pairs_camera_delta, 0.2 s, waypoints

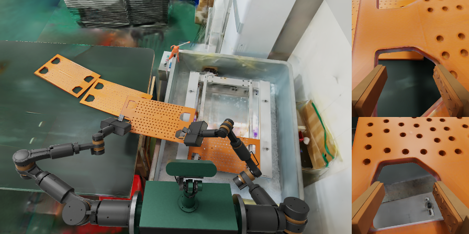R 37 100 1260, -68 8 73, 36 -83 43, 42. L -302 25 1295, 26 -25 93, 93 31 -18, 40. Camera 1237, 1 -52 -85

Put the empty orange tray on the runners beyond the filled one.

R: position x=+63 y=-12 z=+9 rotation rx=+0.6 ry=-0.5 rz=-0.2 grip=+30 | L: position x=+63 y=-8 z=+6 rotation rx=+0.5 ry=-0.3 rz=+0.3 grip=+32
